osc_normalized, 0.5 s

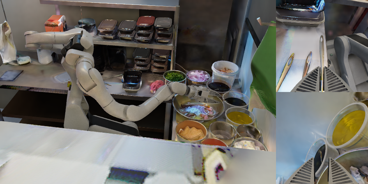R 817 -81 149, 92 5 -39, -31 -53 -79, 31. L 31 352 64, 59 -31 -75, -31 -94 15, 7. Camera 105 -1482 1219, 11 82 -56, 99 -13 0

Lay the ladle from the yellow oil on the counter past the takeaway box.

[0.020, -0.004, -0.010, -0.004, -0.001, -0.020, 0.47, -0.011, 0.021, -0.007, 0.009, 0.004, 0.022, 1.00]
